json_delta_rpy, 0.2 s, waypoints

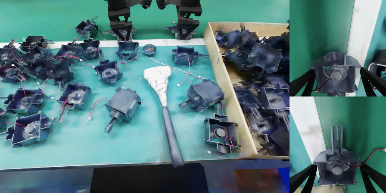R 679 -118 26, 1 0 -100, 100 -8 1, 79. L 666 99 24, 1 -10 -99, -99 -15 0, 80. Base. Camera 219 27 316, 51 -1 -86, 0 -100 0

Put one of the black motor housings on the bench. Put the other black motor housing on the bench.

{"right": {"position": {"x": -1.3, "y": -0.3, "z": -0.1}, "rotation": {"roll": 0.1, "pitch": 0.1, "yaw": 0.1}}, "left": {"position": {"x": 0.9, "y": 2.0, "z": 0.9}, "rotation": {"roll": -0.2, "pitch": -0.1, "yaw": 0.2}}, "base": {"forward": -0.1, "left": -0.3, "turn_left": 0.0}}
